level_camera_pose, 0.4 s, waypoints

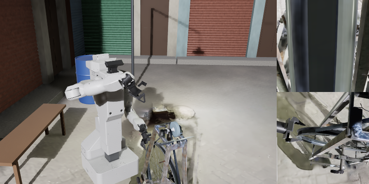R 18 677 1690, 49 83 27, 48 0 -88, 89. L 103 1217 1869, 31 51 -81, -94 1 -35, 84. Base. Head 0 41. Camera 1840, 0 34 94, 100 0 0
R505669673549583527548500412089 L526804717531551419406501465084 B500500500 E500500

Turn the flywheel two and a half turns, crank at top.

R505669673549583527549500413090 L524815722534531412407500464084
